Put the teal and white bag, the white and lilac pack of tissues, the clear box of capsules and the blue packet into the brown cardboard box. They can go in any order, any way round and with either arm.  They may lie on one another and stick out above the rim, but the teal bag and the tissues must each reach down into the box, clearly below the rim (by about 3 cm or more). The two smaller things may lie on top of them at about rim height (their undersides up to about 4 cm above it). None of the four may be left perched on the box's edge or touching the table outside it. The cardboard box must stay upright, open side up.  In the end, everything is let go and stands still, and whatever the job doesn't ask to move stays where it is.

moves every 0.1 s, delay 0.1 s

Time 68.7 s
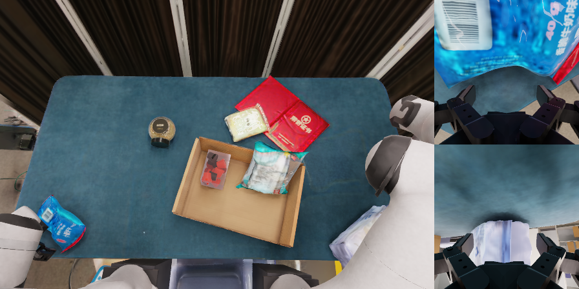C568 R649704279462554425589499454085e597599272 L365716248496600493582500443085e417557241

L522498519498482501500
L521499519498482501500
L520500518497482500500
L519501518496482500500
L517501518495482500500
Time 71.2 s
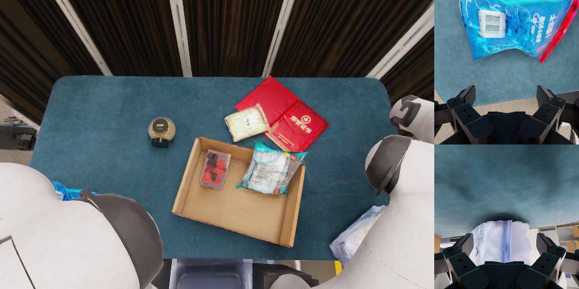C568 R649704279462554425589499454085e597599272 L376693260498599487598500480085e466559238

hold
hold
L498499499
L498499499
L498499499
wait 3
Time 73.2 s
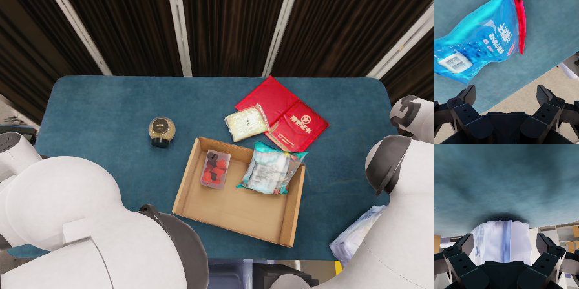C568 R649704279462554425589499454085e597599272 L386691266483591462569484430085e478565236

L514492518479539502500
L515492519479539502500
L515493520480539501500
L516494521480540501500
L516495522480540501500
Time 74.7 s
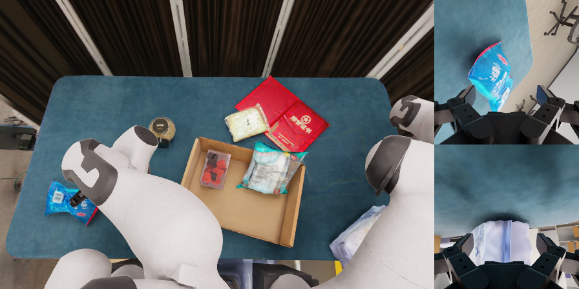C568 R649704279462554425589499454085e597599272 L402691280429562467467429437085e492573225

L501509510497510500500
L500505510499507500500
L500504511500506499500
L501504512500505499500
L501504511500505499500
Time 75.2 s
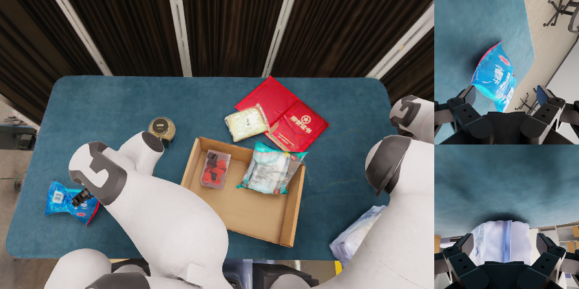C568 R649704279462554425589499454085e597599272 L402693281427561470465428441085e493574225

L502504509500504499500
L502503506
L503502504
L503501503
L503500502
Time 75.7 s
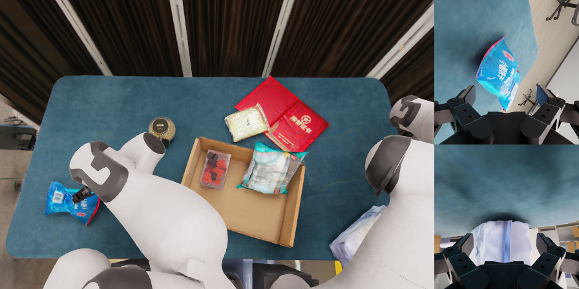C568 R649704279462554425589499454085e597599272 L402694283426561473462428442085e493574226

L502500501
hold
L501501498
L501501498
L501501498
L502501498
L502501498
L502501498
L502501498
L502501498
L501508498500501499500
L501515497
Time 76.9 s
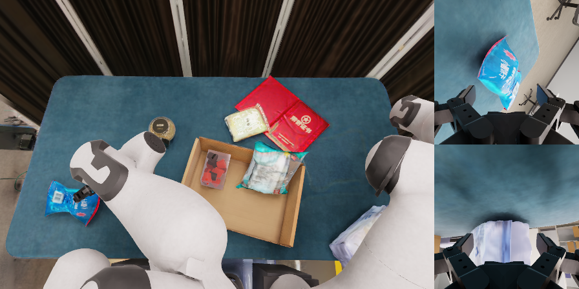C568 R649704279462554425589499454085e597599272 L402694283426561473462428442085e492574227

L500521497500503500500
L499525497501504500500
L496526497502504500500
L493525496503503501500
L487518495503502502500
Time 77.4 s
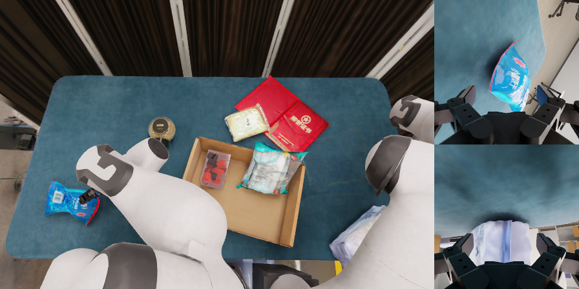C568 R649704279462554425589499454085e597599272 L404702282426563474457428446085e492575231

L481512494503501503500
L477505495503501503500
L474502495503501504500
L472500496503501505500
L471499496502502505500
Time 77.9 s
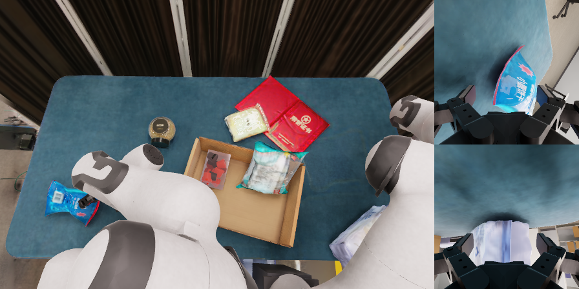C568 R649704279462554425589499454085e597599272 L400706280428565475456429445085e492577236

L470498496502502505500
L470498496501502506500
L470498496501503505500
L470497496500503505500e510518513
L475497498500503505500
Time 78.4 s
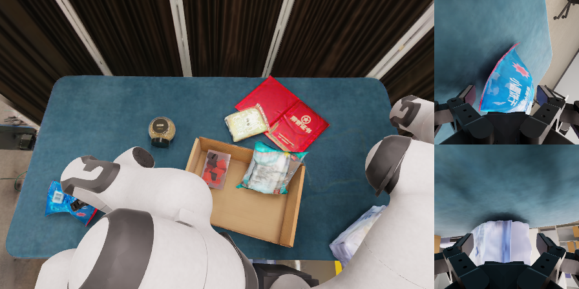C568 R649704279462554425589499454085e597599272 L394707278428565475456430444085e491578240

L480496498500503505500
L485496500501503505460
L488496501501503505460
L488496501501503505460
L488496501501503505460
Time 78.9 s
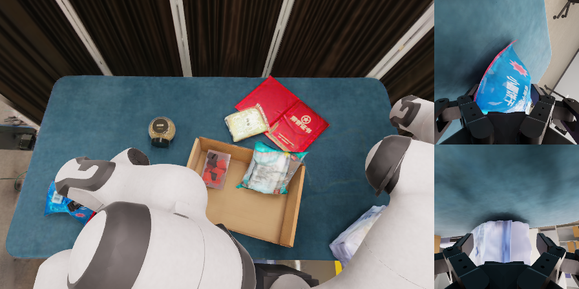C568 R649704279462554425589499454085e597599272 L392707278428565475456430444055e491579242

L489496500500503505460
L492497500500503504460
L494498500500502503460
L496498500500501502460
L498498500
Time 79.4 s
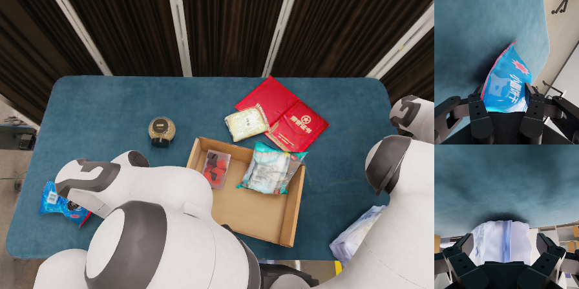C568 R649704279462554425589499454085e597599272 L389706278425562477458428445049e493581242

hold
hold
hold
hold
hold
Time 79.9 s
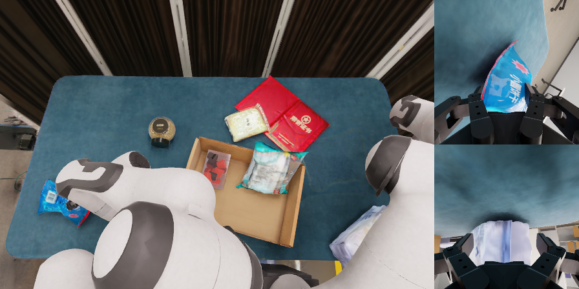C568 R649704279462554425589499454085e597599272 L389706278424561477458428446049e494582242

hold
hold
L500493499
L500487500
L500472500
L502461499
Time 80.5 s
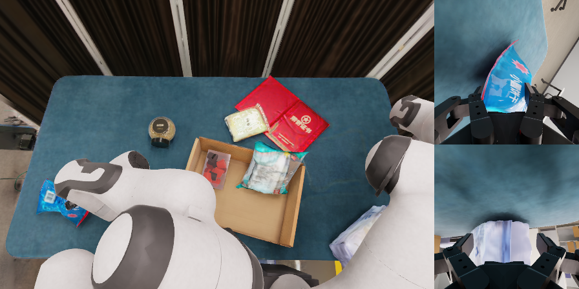C568 R649704279462554425589499454085e597599272 L388703278424561478459428445049e495581238

L504455497
L507457495
L508467493499499496490
L508476492498499496490
L506489491498499496490e483480481
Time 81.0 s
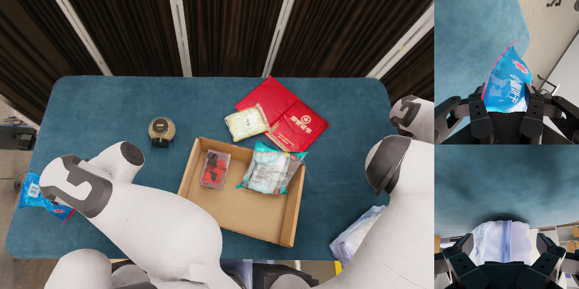C568 R649704279462554425589499454085e597599272 L388685280422559479460428444049e495576223

L504498492498498496490e484483493
L502503493497498496490
L502506494497498497490
L502506494497499497490
L502506495497499497490
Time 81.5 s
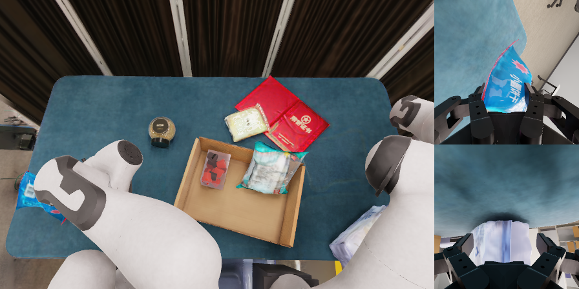C568 R649704279462554425589499454085e597599272 L388683279423560479460428444048e494574218

L502506496498499497490
L502505497499498497490
L501504499
hold
L499499502
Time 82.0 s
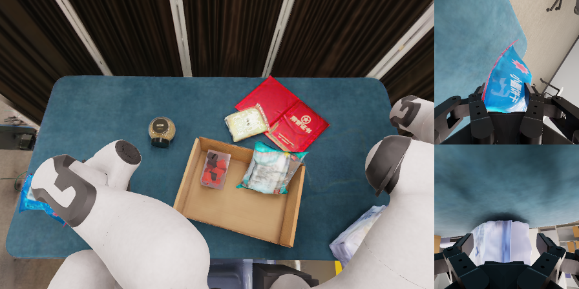C568 R649704279462554425589499454085e597599272 L389685277425562477457428445048e491572219

L499498503
L500497504
L500497503
L499497502
L499498501
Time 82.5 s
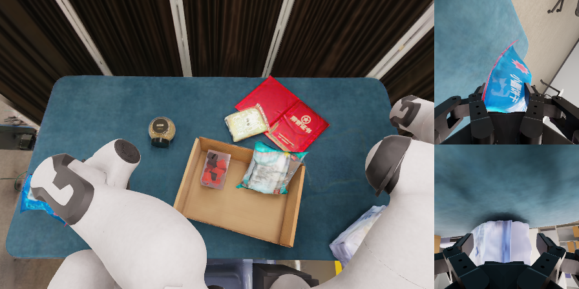C568 R649704279462554425589499454085e597599272 L389685278426563477458429444048e490571220

L498498500
L498498500
L498498500
L513493502500498497490
L527488504501495493490
L553479508503489485490
L575476511504486477490
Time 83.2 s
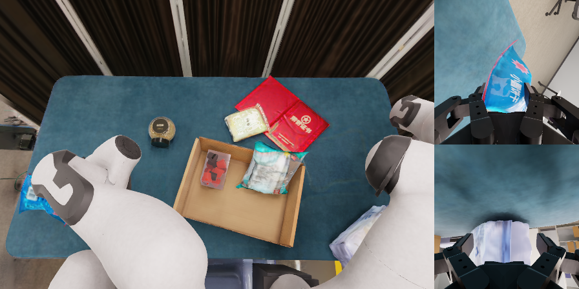C568 R649704279462554425589499454085e597599272 L393681278427563473461430441048e489570215

L592474512504484470490
L599474512504482466490
L600474512504481463490
L598473512504480462490
L597472512505479460490
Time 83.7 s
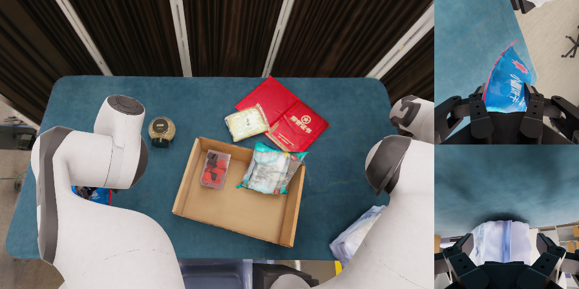C568 R649704279462554425589499454085e597599272 L426668282460585465458449425048e481565200

L597471511505478459490
L596471510506477459490
L595471508506476460490e483494486
L593473505506476461490e488498481
L590474502506475461490
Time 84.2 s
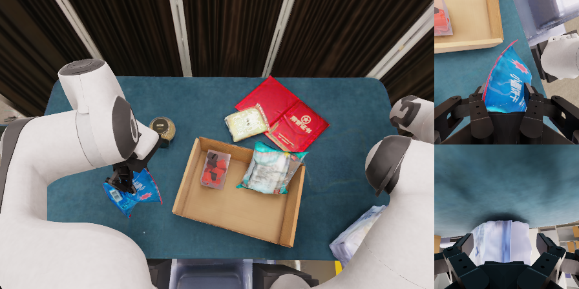C568 R649704279462554425589499454085e597599272 L459656285515593467465474410047e476563193

L585477498507475463490
L580480495508475465490
L569494491508477469490
L560506488508479473490e508527451
L540521490507484481490e510523464
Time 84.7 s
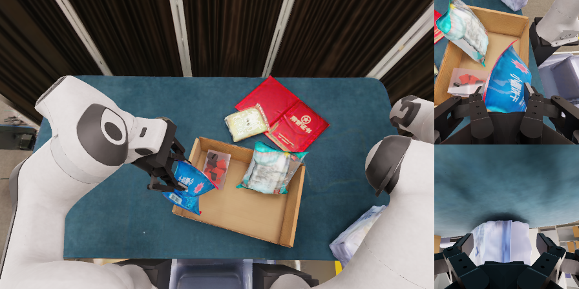C568 R649704279462554425589499454085e597599272 L490650285561577482485489402047e474564186

L523533495507487488490
L508543501506491494490
L501547505506495496490
L497557507506498497490
L497565510504499497490e497477555
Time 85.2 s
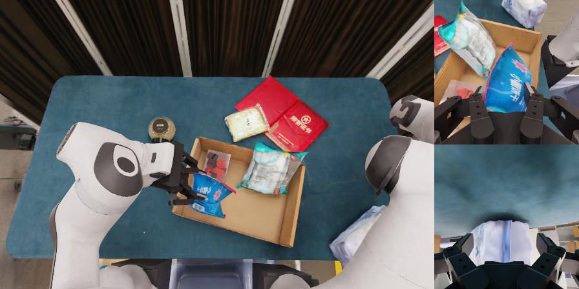C568 R649704279462554425589499454085e597599272 L495664282568573491494493400047e476567184

L498566510503499496490e491471568
L500563509502499494490
L502548508502499494490
L504536508502499494490
L506519509503499494521
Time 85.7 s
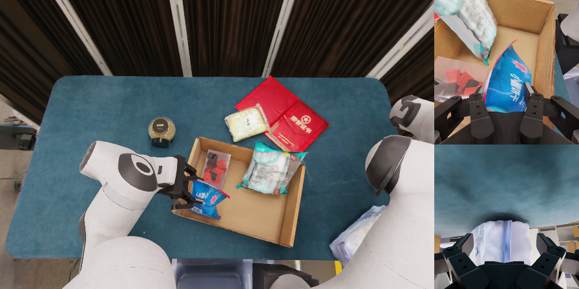C568 R649704279462554425589499454085e597599272 L493686282567573490494492400047e476562199

L506509509503499495521
L505503509504498496521
L503503508504498498515
L501503506504498499500
L501504506504498499500
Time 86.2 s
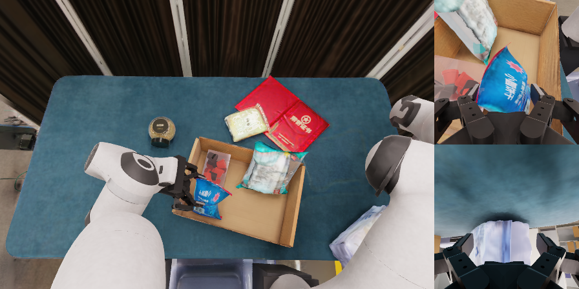C568 R649704279462554425589499454085e597599272 L494687284570571491494492400068e472558207

L501504504503499499500
L500503501
L500502499
hold
hold
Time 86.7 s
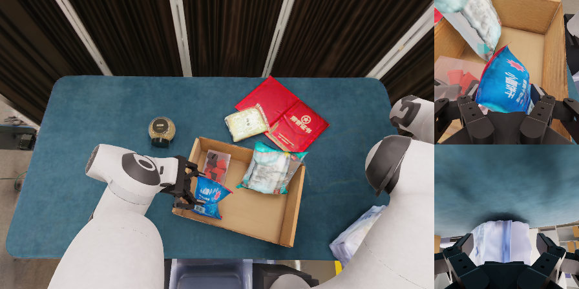C568 R649704279462554425589499454085e597599272 L495688285570571493495495400068e471558208

hold
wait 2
L498490501
L499480501
L499464500
L499451497
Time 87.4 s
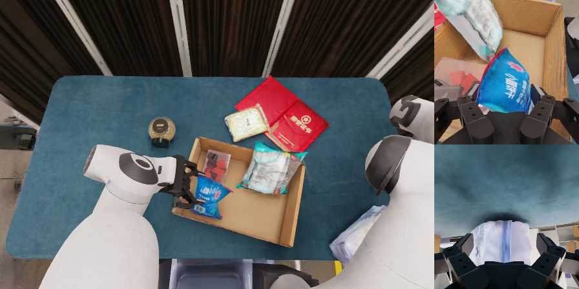C568 R649704279462554425589499454085e597599272 L495685286573568494496496400068e471558206

L492449495500501504500
L485451495500501506500
L464458496500501507500
L446464497499501506500e525518481
L429471501499500505500e517508506
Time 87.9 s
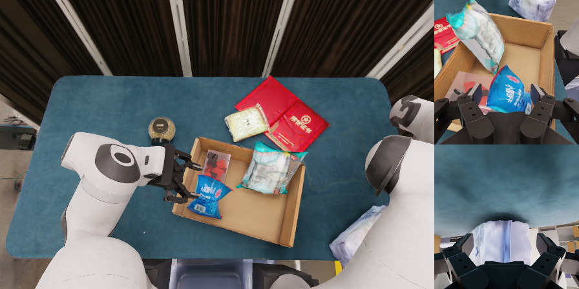C568 R649704279462554425589499454085e597599272 L488669287573568494495497400068e473560197

L419476504498500504500
L416479506498501503500
L419478508
L430479509498502499500
L439481509497503498500e468482544
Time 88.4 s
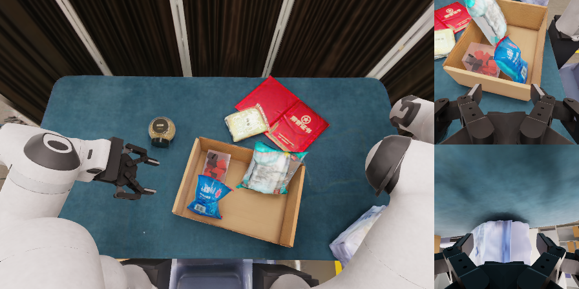C568 R649704279462554425589499454085e597599272 L457663290569572497498498400068e473559205

L452484508497503498500e468484537
L460486506496503498500
L476488503496504499500
L489490500496504499500
L497491497497504500500
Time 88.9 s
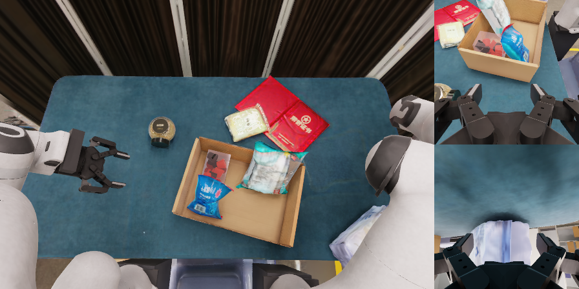C568 R649704279462554425589499454085e597599272 L442660293571570498498498400068e465555216

L500492495497504501500
L499493494497503501500
L499493494497503501500
L499493496497502501500
L499494498
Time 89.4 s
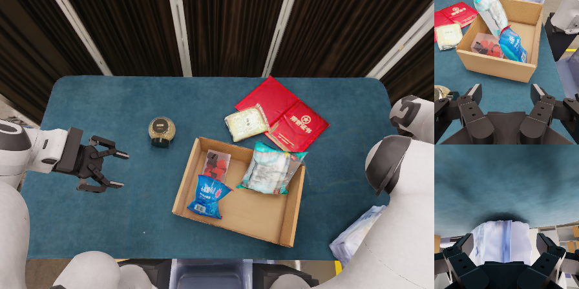C568 R649704279462554425589499454085e597599272 L442659292571570494495497400068e463554217

L499497499
hold
hold
hold
hold
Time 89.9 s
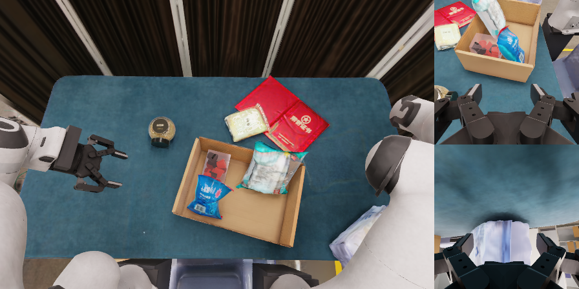C568 R649704279462554425589499454085e597599272 L442658292571570493495496400068e463554217

R497504494
R493507489
R490511483
R487514479
R486515477
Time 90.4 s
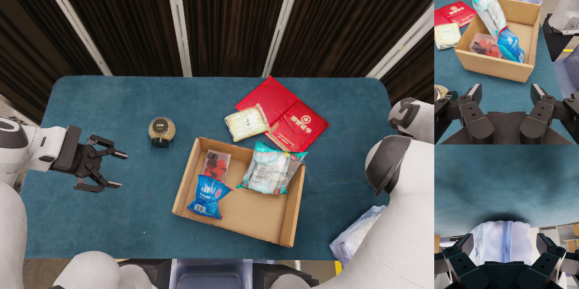C568 R647706276461552424589499454085e597599272 L442658292571570493495495400068e463554217

R485512477502499499500
R484507478503498498500
R484502479503498498500
R484497482503498498500
R485494483503499498500
